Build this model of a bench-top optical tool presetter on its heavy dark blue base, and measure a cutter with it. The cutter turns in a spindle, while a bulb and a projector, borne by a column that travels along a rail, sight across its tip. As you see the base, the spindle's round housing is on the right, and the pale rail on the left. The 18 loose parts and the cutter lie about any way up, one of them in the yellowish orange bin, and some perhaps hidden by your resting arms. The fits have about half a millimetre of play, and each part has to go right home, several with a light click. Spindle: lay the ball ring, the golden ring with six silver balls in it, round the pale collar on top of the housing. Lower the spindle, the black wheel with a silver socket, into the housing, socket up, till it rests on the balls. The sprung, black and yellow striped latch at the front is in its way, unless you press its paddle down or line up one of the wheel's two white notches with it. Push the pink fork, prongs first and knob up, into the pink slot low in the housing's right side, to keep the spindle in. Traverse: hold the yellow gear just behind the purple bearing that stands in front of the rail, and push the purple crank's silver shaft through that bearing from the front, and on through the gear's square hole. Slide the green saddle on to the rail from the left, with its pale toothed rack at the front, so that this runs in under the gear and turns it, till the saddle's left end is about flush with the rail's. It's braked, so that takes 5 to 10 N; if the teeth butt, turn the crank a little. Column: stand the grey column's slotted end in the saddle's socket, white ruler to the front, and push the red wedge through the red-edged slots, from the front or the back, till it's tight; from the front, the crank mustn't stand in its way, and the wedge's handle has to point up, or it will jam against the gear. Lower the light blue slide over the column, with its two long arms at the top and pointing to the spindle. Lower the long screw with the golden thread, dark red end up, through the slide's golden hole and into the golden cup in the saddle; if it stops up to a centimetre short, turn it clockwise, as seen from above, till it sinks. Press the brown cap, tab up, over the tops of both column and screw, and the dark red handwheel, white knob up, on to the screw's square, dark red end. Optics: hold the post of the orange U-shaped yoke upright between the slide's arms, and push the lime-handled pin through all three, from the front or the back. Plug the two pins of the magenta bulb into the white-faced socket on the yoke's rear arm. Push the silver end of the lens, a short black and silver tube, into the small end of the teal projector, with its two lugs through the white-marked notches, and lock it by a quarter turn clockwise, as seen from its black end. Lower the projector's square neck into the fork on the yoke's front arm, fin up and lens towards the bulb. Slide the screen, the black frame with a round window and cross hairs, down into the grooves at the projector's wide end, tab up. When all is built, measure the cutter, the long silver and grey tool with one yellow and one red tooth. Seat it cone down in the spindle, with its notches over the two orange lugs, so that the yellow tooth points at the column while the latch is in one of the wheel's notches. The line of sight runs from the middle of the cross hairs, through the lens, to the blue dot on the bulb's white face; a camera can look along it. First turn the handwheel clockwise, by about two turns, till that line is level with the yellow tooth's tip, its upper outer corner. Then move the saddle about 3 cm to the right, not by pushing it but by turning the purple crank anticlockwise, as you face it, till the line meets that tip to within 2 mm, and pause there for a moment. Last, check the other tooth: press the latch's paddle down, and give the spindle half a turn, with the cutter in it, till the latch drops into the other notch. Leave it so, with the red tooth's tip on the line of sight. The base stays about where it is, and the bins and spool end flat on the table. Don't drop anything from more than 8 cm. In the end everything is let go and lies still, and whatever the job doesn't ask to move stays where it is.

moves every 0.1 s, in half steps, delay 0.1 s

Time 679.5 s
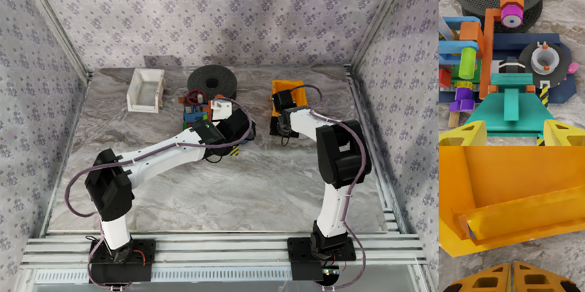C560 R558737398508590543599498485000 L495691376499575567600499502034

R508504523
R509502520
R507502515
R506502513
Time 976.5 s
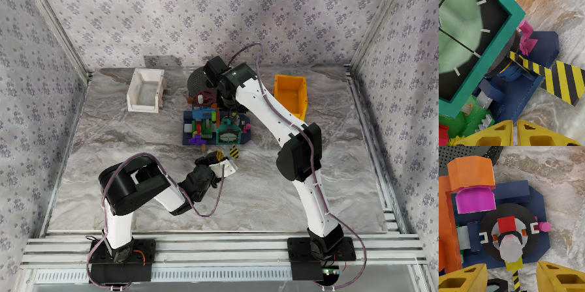C560 R512700397508590543599496490030 L496718369535533588556568452000

R496470506513510505500
R499470507513508505506
R499470507512506503506
R499470507512506503500
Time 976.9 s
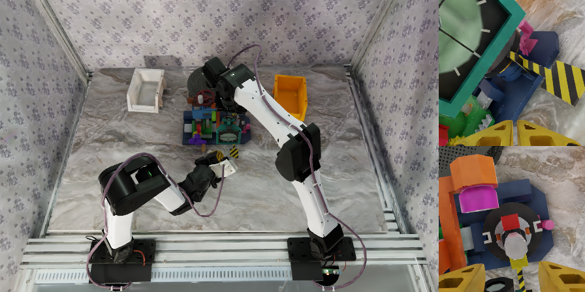C560 R512700397508590544599496488036 L496718369535533588556568452000

R499470507512506503500
R498470505512506503500
R498472505511504504500
R497474503509502505500
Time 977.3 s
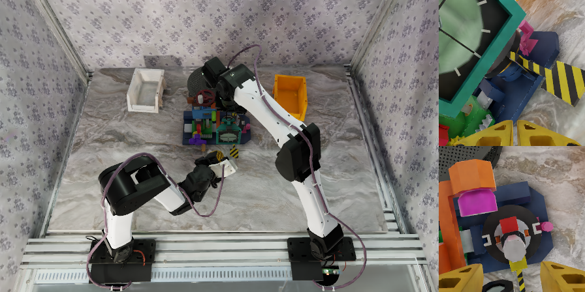C560 R512700398510589545599496486036 L496718369535533588556568452000

R498476501506500504500
R500476500506500504500
R501478497
R501478497
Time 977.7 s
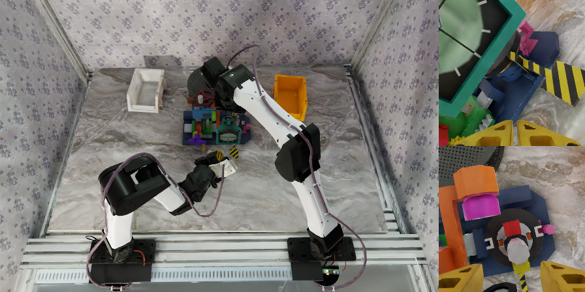C560 R511699398509588547599497486036 L496718369535533588556568452000

R503482497
R503494497
R501504497
R502512499
